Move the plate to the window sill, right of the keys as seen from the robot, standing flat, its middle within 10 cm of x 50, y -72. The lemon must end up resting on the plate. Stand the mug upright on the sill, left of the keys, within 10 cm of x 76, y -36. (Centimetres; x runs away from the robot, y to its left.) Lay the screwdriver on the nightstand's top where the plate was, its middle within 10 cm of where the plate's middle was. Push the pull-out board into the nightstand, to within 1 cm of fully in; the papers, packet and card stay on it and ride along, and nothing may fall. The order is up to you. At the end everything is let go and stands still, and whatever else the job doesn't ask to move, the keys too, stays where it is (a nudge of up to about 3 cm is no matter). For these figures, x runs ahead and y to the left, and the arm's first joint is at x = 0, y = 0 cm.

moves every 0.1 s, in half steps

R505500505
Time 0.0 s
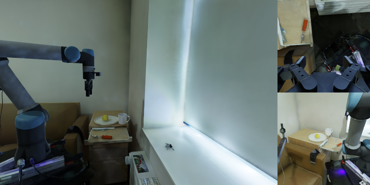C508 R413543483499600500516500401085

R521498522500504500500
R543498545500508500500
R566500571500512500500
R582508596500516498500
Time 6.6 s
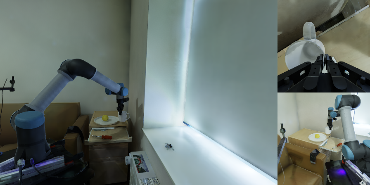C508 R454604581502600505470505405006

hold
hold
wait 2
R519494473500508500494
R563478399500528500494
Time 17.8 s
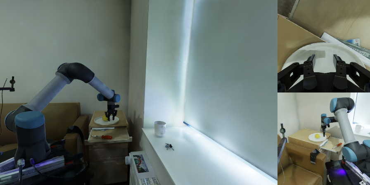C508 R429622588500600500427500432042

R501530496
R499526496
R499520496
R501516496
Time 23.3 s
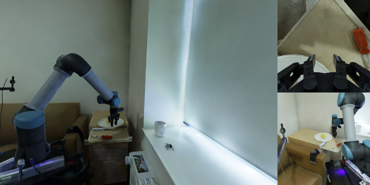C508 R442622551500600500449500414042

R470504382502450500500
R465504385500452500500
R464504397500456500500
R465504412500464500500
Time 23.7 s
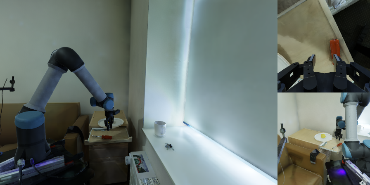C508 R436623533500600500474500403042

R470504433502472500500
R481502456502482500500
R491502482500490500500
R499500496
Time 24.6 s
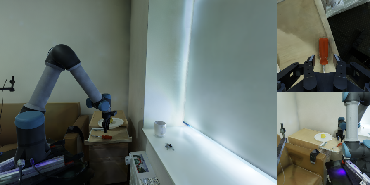C508 R432624523500600500488500401042

R498534500
R498536502
R496536501
R496538499
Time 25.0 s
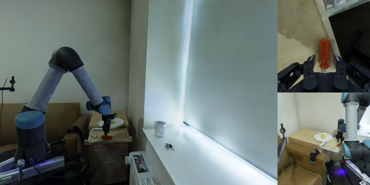C508 R432629524500600500488500401042

R496538499500498502500
R496538499
R496526499
R496520499
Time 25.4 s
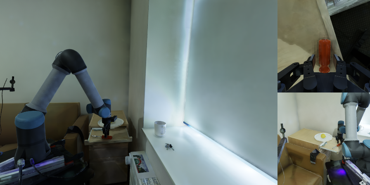C508 R432634524500600500489500401042

R496520499
R496524499
R496520499
R496514499
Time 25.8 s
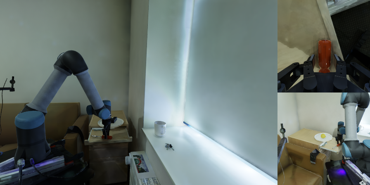C508 R432637524500600500489500401042

R496510499
R496508499500498500460
R496506499500498500460
R496506499500498500460
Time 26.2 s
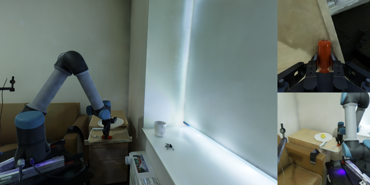C508 R432638524500600500489501401027

R496506499500500502472
R496506499500500502473
R500500500500500500473
R500500500500500500473
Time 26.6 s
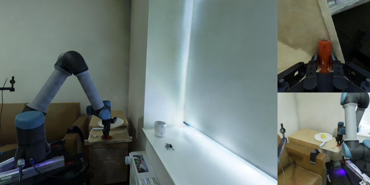C508 R432638524500600501490501401027

R502492500
hold
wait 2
R500486500
R500474500
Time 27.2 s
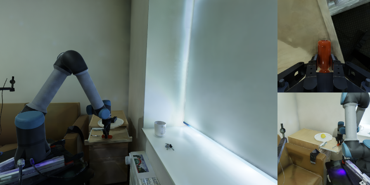C508 R432636524501600501490501401027

R500466500
R500468500
R500466500
R502466500500500502490
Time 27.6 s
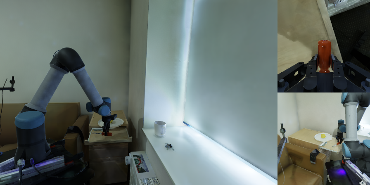C508 R432630524500600500490500401027

R502476500
R502488502
R502498502
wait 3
R502494514500496500490
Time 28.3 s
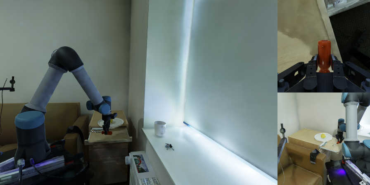C508 R432628524500600500490500401027

R502482553500486500490
R498466605500472500490
R486450654500460500490
R465436681500452500490
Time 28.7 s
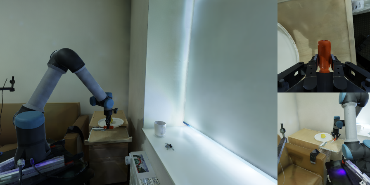C508 R432622540500600501504501400027

R443424694500448500490
R424418684498448500490
R416422661498452500490
R420436625498460500490
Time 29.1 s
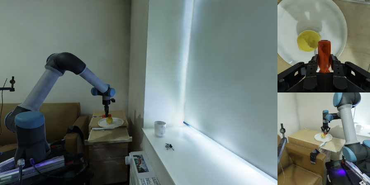C508 R418605577500600500538500408027

R443460578500474500490
R470486534500488502490
R493502507
R498506500
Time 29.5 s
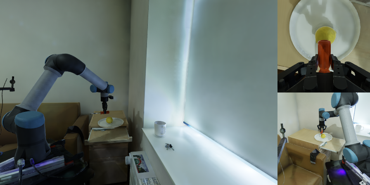C508 R413601584499600501546501411027

R500506498
R500506498
R500506500
R500504500
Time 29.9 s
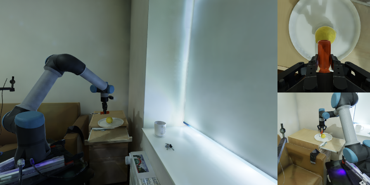C508 R413602584499600500546501411027

hold
hold
hold
R498504512500494500490
R495514546500480500490
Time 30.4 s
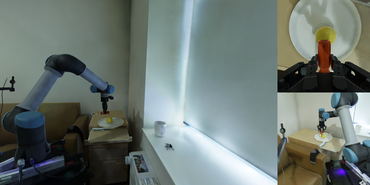C508 R413602585499600500548501412027

R486530589500460500490
R474548625500442500490
R461564642500432498490
R451572642500428498490
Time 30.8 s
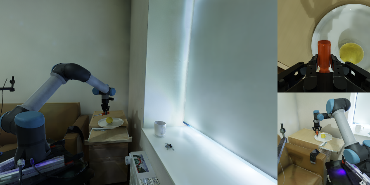C508 R408611607500600500576500435027

R446574623500434500490
R449564595498444500490
R462546559500464500490
R480522527500484500490
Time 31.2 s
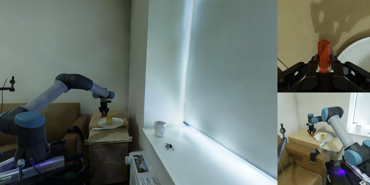C508 R401622623500600500592500461027

R493506507
hold
hold
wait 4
R500512500
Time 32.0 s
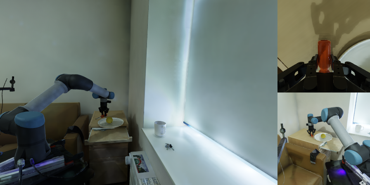C508 R400622623500600500592500462027

R500522500
R500520500
R500518500
R500520498
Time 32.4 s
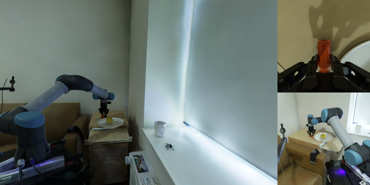C508 R400625624500600500592500462027

R500520498
R498516498
R500510498
R500510498
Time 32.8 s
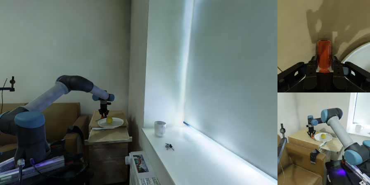C508 R400627624500600500592500462027

R500506498
R500504498
R500504498500500500514
R500504498500500500512
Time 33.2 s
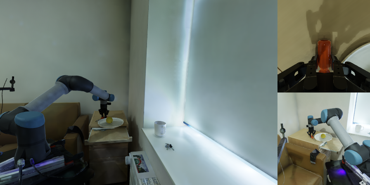C508 R400628624500600500592500462029

R500504498498500500512
R500502498498500500508
hold
hold
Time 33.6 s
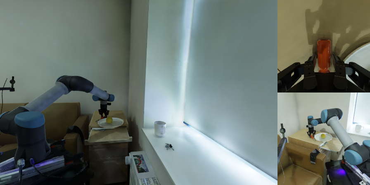C508 R400629623500600500592500462039

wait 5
R500486500
R500474500
R500464502
R500464502
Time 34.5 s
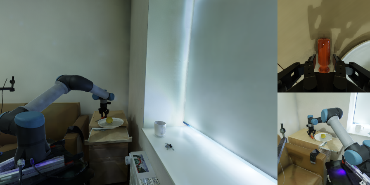C508 R400625623500600499592500462039

R500462502
R500460502
R502470502
R502484502
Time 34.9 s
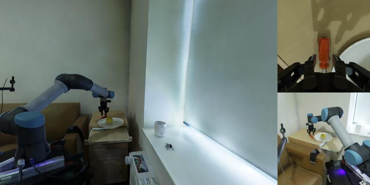C508 R400620623500600499592500462039

R502492502
R502492502
R502494502
R500494502
R500494502
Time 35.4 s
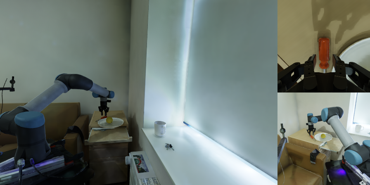C508 R400620623500600499592500462039

R500496502
hold
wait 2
R514490476497510508500
R549460410486538524500
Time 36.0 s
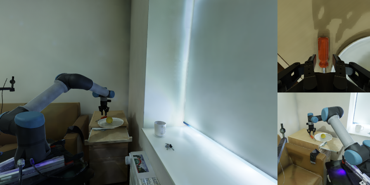C508 R402618621497600498591502458039

R578418326472576546500
R584380264462606563500
R559362252457614566500
R530370284460604561500
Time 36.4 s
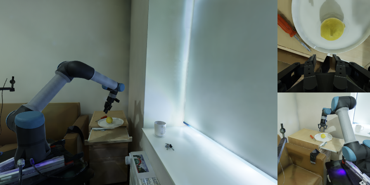C508 R414597581456589490545512412039

R510408358471572540500
R502458436487534520500
R501492484497508506500
hold
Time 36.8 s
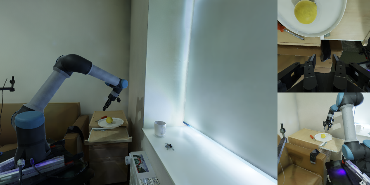C508 R415588568443582494522508403039

R500504498
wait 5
R505508495497506504500
R517526480490522513500
R535552459480544527500
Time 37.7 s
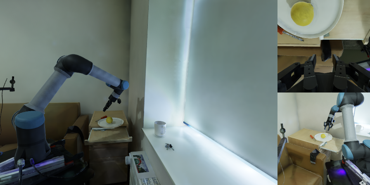C508 R416590567441581495518507402039

R552574437469568542500
R567588421461588555500
R577592411455602568500
R586592404449612579500
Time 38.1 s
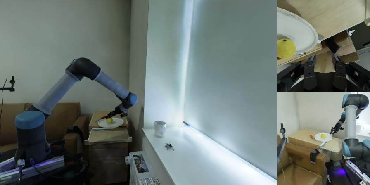C508 R429606552419554521462477410039

R595586402447616589500
R606582395446618597500
R610574394452614602500
R611570390457608605500
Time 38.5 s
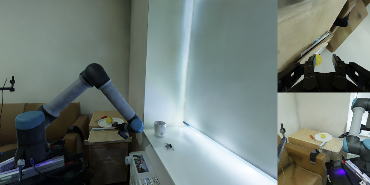C508 R449620533430520569445424466039

R604566393468598602500
R593560397475586595500
R575552409483570580500
R554542426490552563500
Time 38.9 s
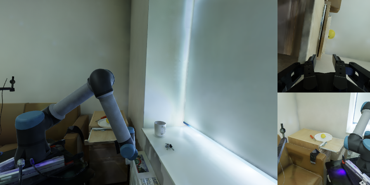C508 R465630514469502595488401498039

R532528452496532540500
R514514478499514518500
R501506494499502506500
R498504500
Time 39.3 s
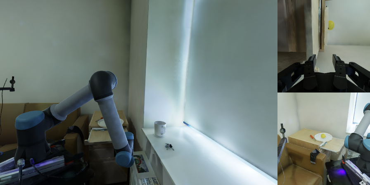C508 R468633510478500598499400500039

hold
hold
hold
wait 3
R499510506500500500490
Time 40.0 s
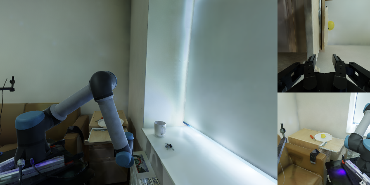C508 R468633510478500598500400500039

R498520510500500500490
R498528512500500500481
R498528512500500500490
R498528512500500500481
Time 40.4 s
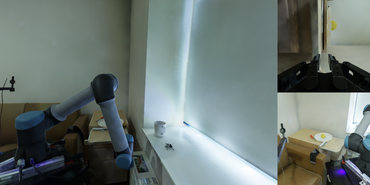C508 R467638512478500598500400500020

R498528512500500500489
R498528512500500498480
R498528512500500498489
R498518516500500498491
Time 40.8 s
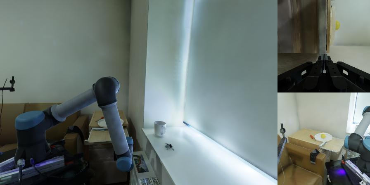C508 R467643514478500597500400500001

R497508522
R496500526
R494500525
R494500527
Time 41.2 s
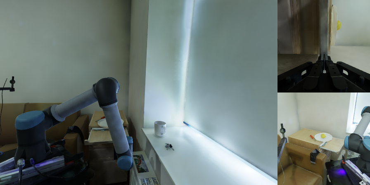C508 R466643518478500597500400500001

R493500531
R493500533
R493500533
R493500533
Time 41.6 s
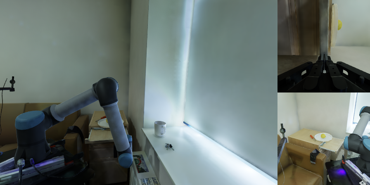C508 R465643523478500597500400500001

R492500535
R492500535
R493500529
R493500529
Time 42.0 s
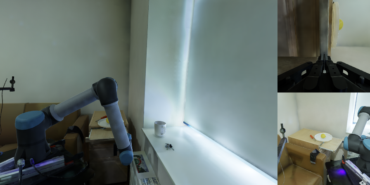C508 R463643529478500597500400500001

R493502531
R492502535
R493500533
R493500533
